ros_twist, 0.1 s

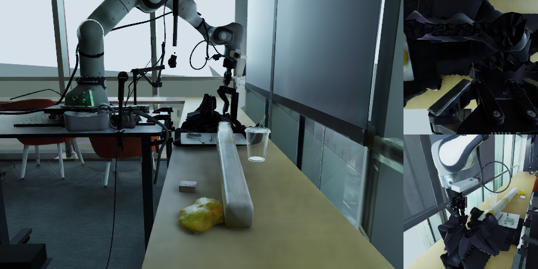R 638 251 217, -18 -1 -98, -1 100 -1, 30. Camera 512 -1566 365, 0 98 -22, 100 0 0

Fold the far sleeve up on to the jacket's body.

twist: {linear: {x: 0.022, y: -0.001, z: -0.004}, angular: {x: 0.00, y: 0.00, z: 0.00}}
gripper: {position: 0.000}
